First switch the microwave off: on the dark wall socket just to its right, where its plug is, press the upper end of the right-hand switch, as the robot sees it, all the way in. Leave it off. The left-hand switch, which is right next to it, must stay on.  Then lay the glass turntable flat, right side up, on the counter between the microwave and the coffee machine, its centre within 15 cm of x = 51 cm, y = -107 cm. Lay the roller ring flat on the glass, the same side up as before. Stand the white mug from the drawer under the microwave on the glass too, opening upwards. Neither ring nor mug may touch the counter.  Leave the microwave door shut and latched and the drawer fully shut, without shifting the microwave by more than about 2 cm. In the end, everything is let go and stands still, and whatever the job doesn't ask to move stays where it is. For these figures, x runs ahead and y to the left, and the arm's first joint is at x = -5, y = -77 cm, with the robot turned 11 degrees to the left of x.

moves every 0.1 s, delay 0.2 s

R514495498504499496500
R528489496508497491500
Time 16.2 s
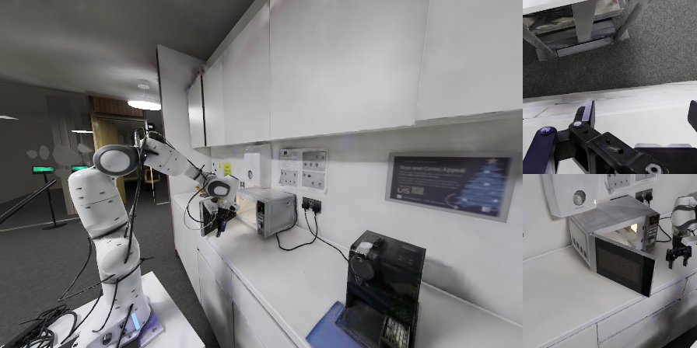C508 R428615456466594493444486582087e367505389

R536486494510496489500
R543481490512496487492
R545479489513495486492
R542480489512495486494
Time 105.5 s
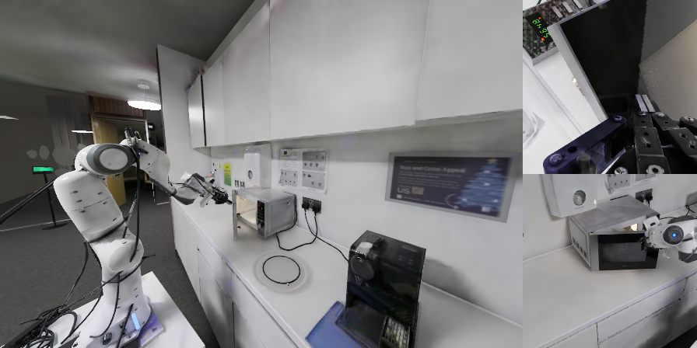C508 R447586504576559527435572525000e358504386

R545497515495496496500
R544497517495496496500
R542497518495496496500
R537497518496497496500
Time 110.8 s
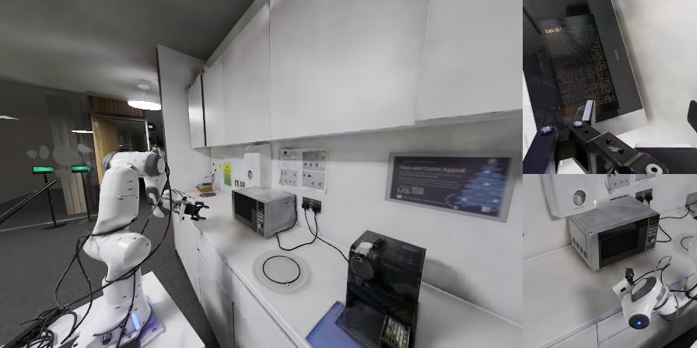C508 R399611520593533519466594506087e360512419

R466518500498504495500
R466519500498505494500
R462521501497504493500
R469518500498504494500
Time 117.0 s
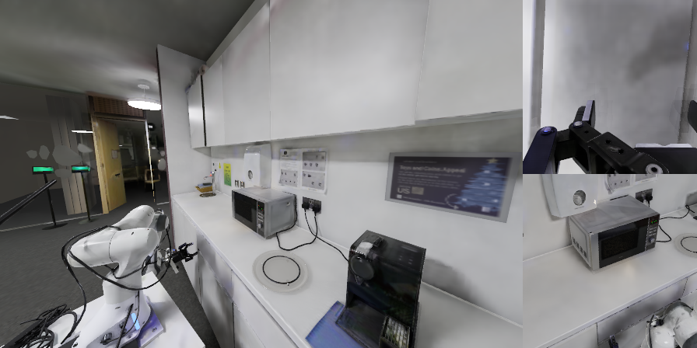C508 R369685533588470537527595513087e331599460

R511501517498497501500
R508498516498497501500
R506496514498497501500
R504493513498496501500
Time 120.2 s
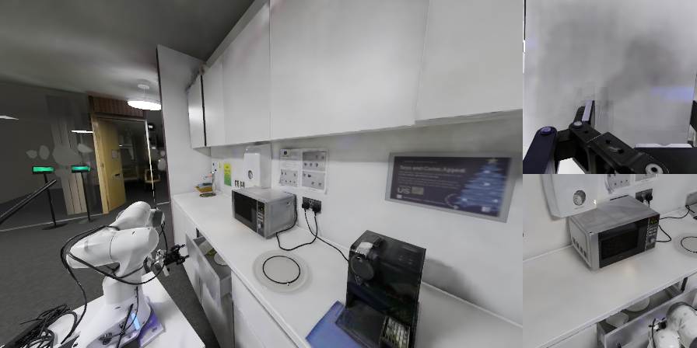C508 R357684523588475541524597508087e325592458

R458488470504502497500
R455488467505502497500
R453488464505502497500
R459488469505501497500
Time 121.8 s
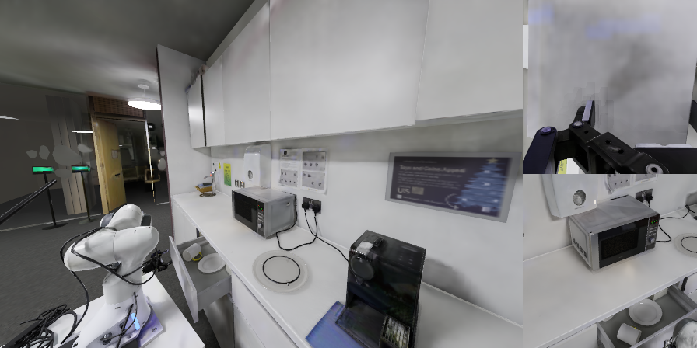C508 R334684507586473543524596511087e313594450

R496525486501505499500
R497528485500505499500
R499529485500505500500
R500529484499505500500
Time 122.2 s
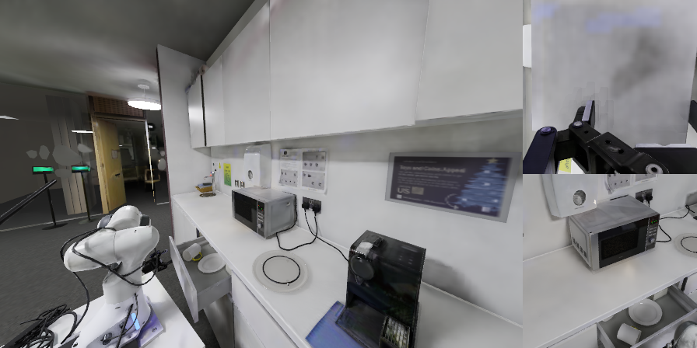C508 R332684508586472543525596513087e311596449

R502529483499505500500e493528488
R503528482499505500500
R504529482498505500500
R503529482498505501500
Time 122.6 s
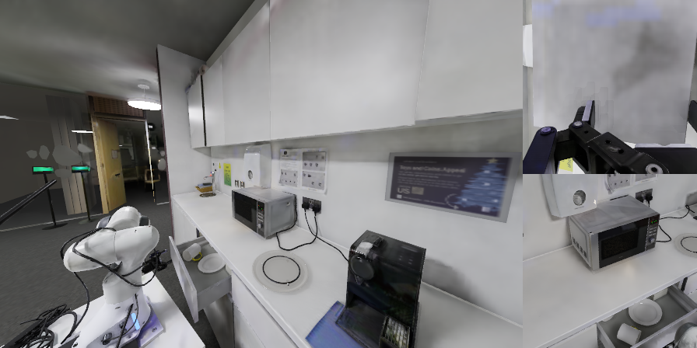C508 R331684509585471543526596514087e310597448

R504529482498506501500
R503527485498505501500
R502523491499503501500
R502516496
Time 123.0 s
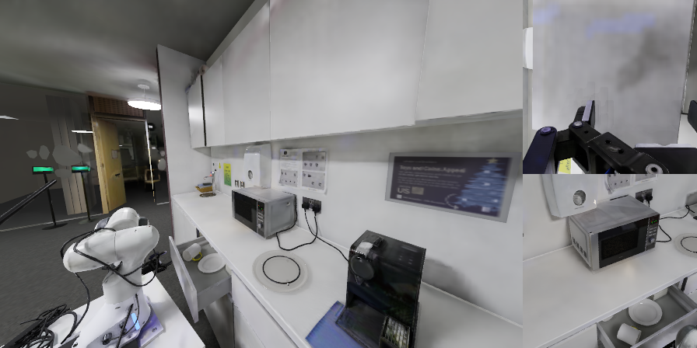C508 R332686506586470541527596513087e309600447

R501509501
R501503503
R500499503
R500498502
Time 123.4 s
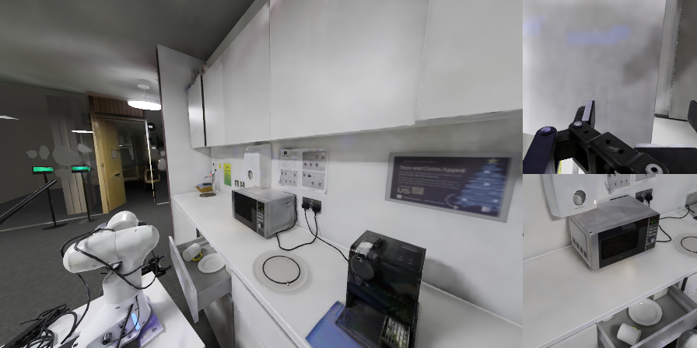C508 R332691503587471540527596512087e309604445

R500498500
R501498499
R501498499
R501498499
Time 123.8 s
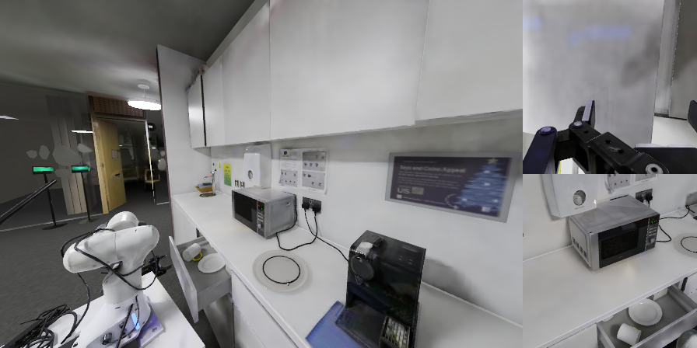C508 R332691505587471539526596512087e309605445

R501498499
R501498499
R501498499
R501498499
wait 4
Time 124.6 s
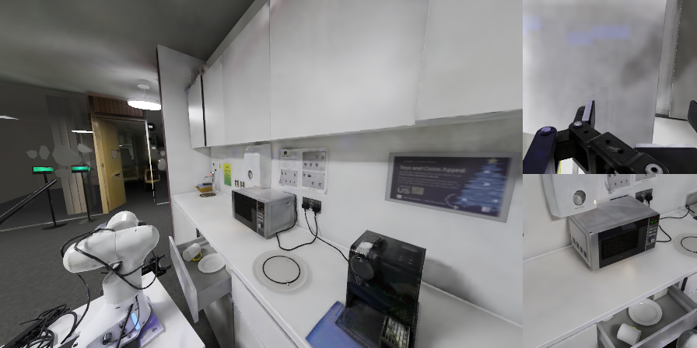C508 R332691504587471539527596512087e309604445

hold
hold
hold
hold
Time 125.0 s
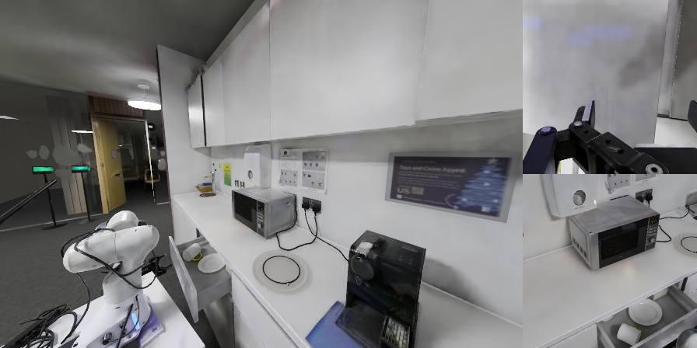C508 R332691504587471540526596511087e309604445

R488500490
R477499481501500501500
R477498481
R479474483503504505500
R483452488506508508500
R491431495507512513500e503426512
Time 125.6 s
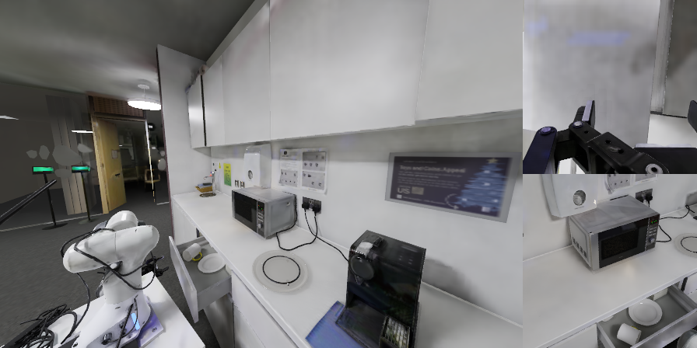C508 R328692501588475540523597510087e308602445

R497417500507514517500e512408514
R503411503507515519500
R506413503507514520500
R509418502507514521500
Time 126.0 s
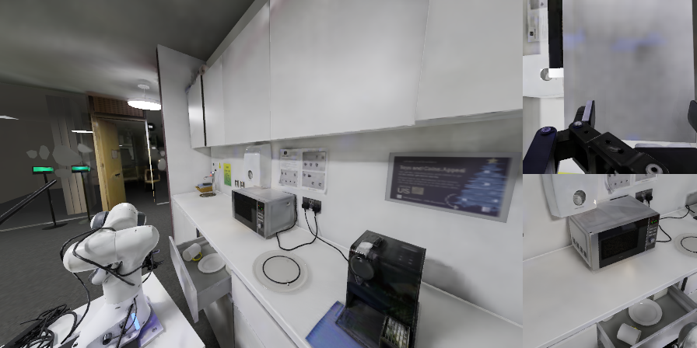C508 R323676499595484528513598515087e308587447

R510422500507513521500
R518432501508513521500
R525440502510513520500
R536457503511512518500
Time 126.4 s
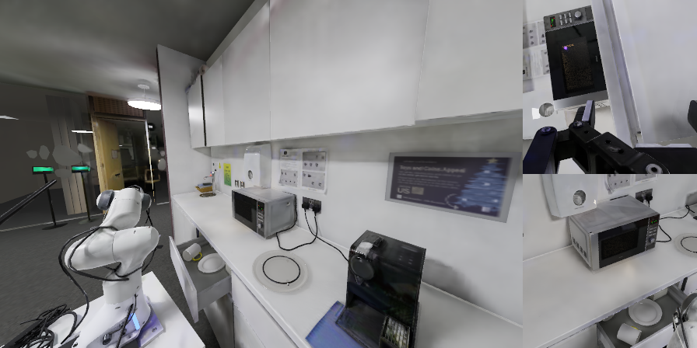C508 R323653501599500513497598521087e316563449

R543470504512511516500
R540483503511509513500
R540489503511509513500
R540492504511509513500
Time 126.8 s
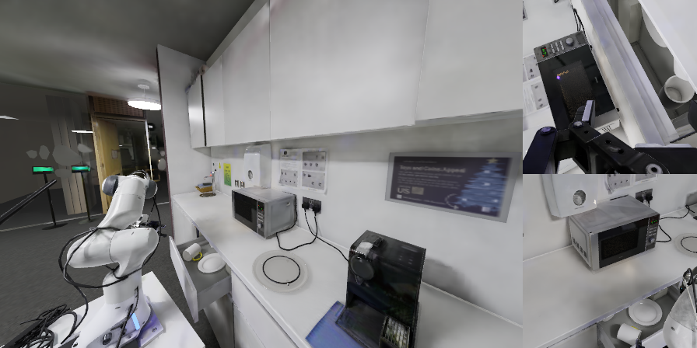C508 R333636504598520500481592535087e329542446

R535493504510507512500
R536494505510506516500e528465476
R536495505510506520500
R533497504508504524500
